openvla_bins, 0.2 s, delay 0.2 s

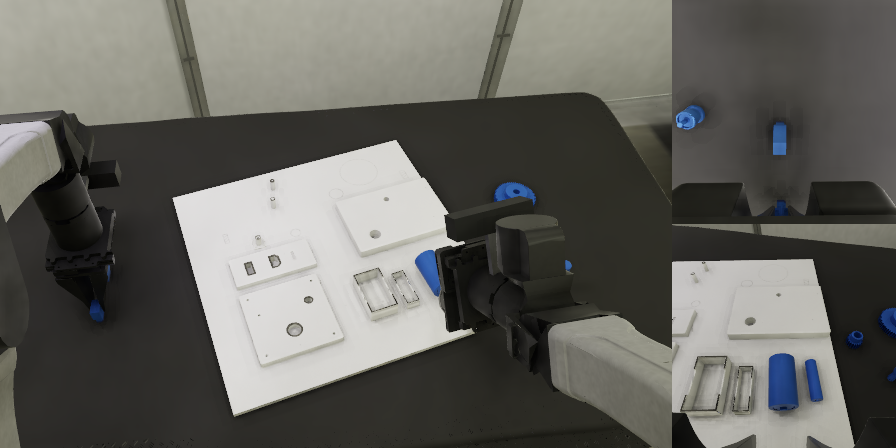R 158 96 794, -26 -19 95, 95 -23 21, 43. L -315 105 822, 1 67 74, 99 -11 9, 9. Camera 711, -1 -66 -75

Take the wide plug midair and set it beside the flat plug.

128 128 128 129 128 128 147 128 128 128 128 128 128 0
